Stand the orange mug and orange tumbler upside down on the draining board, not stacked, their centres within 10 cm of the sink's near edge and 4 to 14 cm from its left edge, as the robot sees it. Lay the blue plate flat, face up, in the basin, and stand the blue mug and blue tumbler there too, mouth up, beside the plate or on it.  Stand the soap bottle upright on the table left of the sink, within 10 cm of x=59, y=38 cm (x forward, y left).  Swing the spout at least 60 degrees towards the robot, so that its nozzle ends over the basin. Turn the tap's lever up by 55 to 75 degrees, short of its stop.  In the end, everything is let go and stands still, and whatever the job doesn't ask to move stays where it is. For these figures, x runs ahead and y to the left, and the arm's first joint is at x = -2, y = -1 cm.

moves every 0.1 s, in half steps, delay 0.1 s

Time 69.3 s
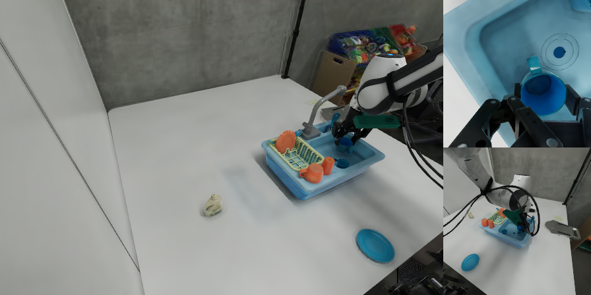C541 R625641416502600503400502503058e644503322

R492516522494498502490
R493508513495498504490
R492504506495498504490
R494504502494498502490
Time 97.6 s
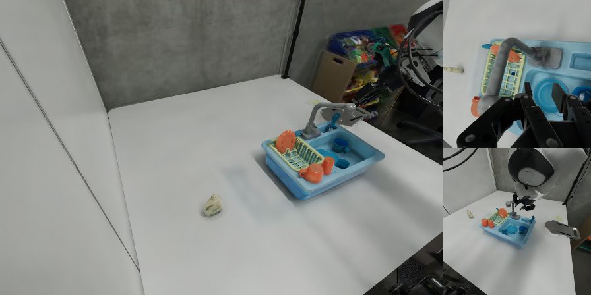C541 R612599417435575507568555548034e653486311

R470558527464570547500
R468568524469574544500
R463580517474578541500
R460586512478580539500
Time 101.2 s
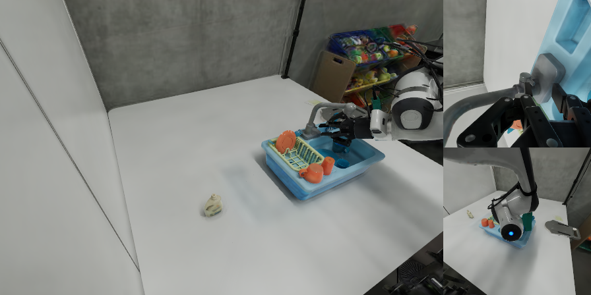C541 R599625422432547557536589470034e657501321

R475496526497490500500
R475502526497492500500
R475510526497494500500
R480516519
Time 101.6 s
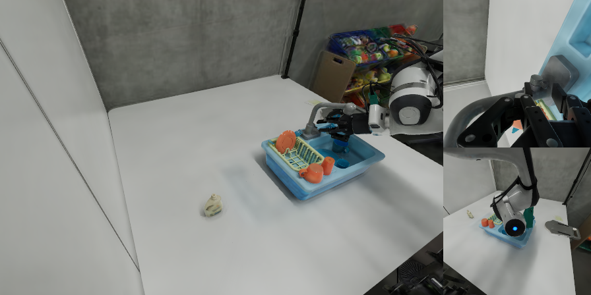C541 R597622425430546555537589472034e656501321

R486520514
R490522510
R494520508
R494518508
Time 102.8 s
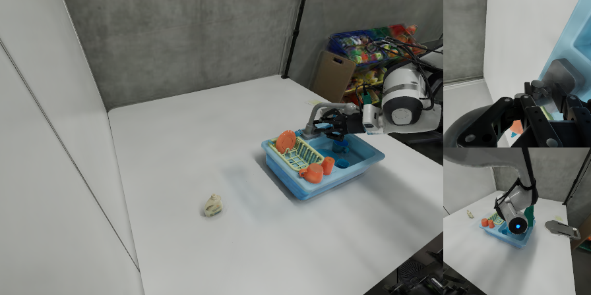C541 R595625427429547553537588471034e654505323

R500496497
R500496497
R500496497
R500496497
R500496497
R500496497
R500496497
R500496497
R500496497
R499498496
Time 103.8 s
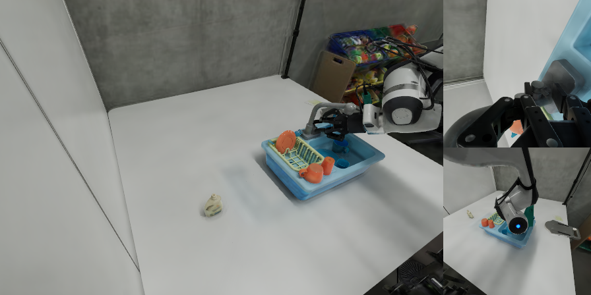C541 R595624428429547553537588471034e654504323

R501500494
R501500494
R501500494
hold
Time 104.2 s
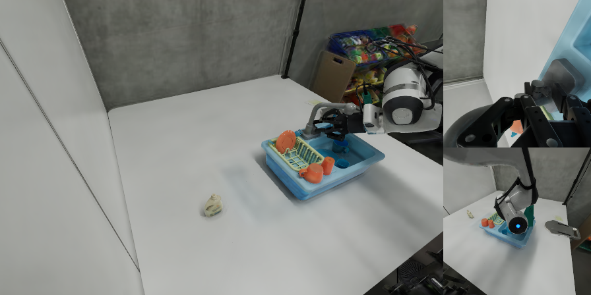C541 R595624427429547553537588471034e654504323

hold
R500492500
R500484500
R500480503
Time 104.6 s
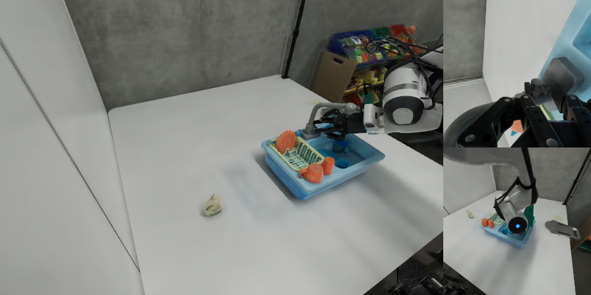C541 R595624427429547553538588471034e654503322

R498476501
R498478501
R497480500
R497480503
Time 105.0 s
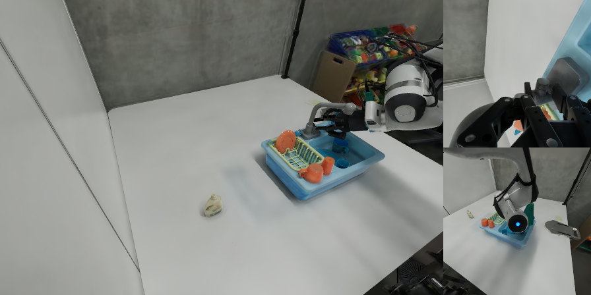C541 R595622427429547553537588471034e654502322

R495480504
R495484504
R494486505
R494488505
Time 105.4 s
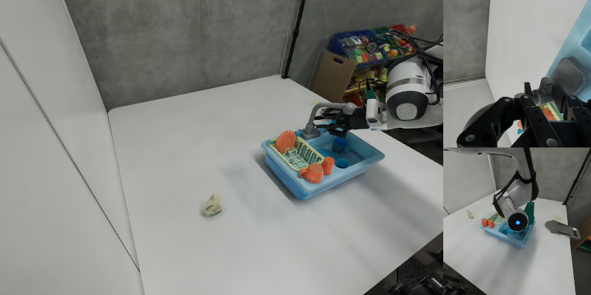C541 R595619427429547553537588471034e654501321

R494490505
R494490505
R494490505
R494492505
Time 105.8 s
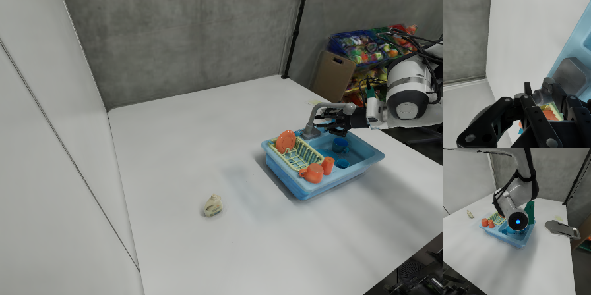C541 R595619427429547553537588471034e654500321

R494492505
R494494505
R494494505
R494494505
R494496505
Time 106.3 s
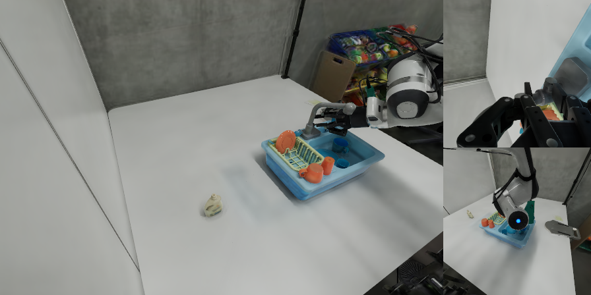C541 R595618427429547553537588471034e654500321

R495498504
R495500504
R497502503
R498502504
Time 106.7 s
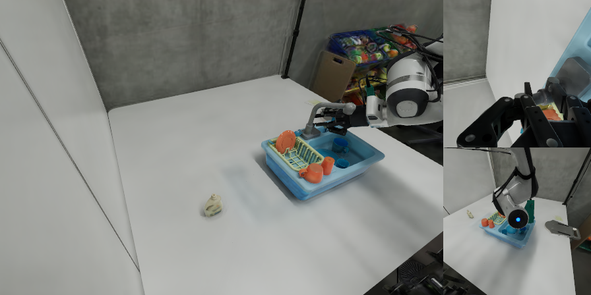C541 R594618428429547553538588471034e654500321

R500502503
R500502503
R500504503
R500504503
R501504502
R501504502
R501504502
R501504502
R501504502
R501504502
R501504502
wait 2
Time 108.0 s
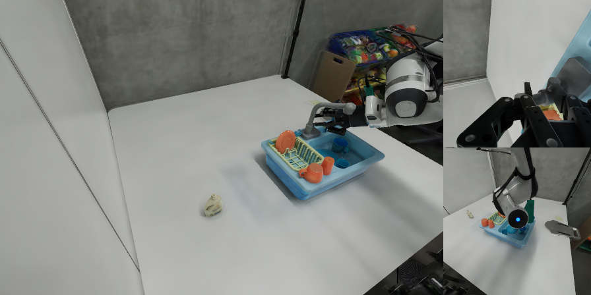C541 R594618428429547553537588471034e654500321

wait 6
R516498485
R528496472
R550496457502500499536
R564492445502500499536
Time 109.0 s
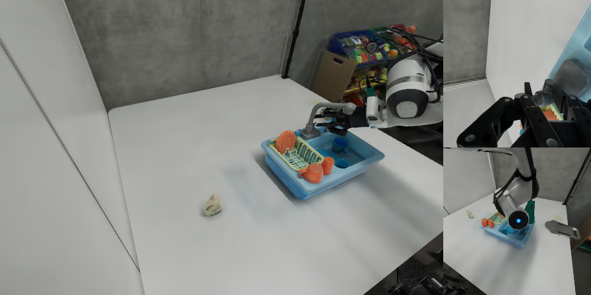C541 R596619428430547553537588471035e655500321

R560484446501498502533
R551476451503498503524
R530474460503498503515
R512476467501496502505
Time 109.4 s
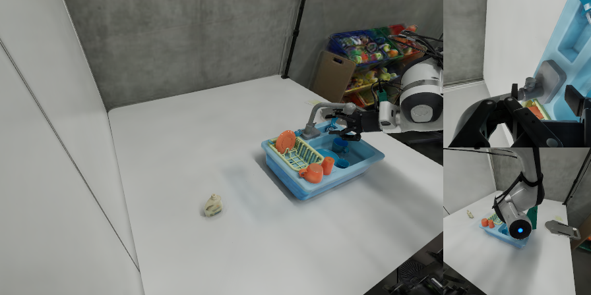C541 R605620423431548554537588470068e659498319

R499478473
R494480477
R494482479
R495482481
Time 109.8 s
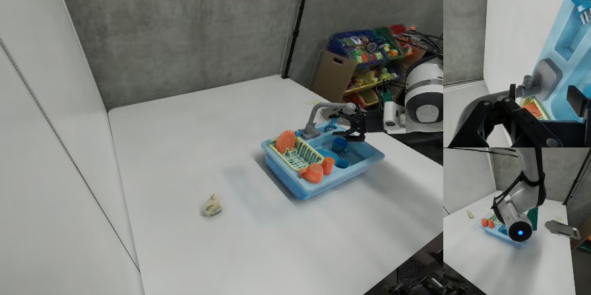C541 R606619422430548554537588470070e660496318

R497486484
R501490489
R503494495
hold
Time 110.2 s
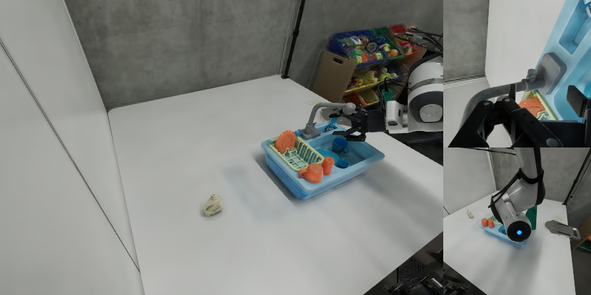C541 R606617420429547553537588471070e660494317

hold
R498504501
R497504503
R497504503
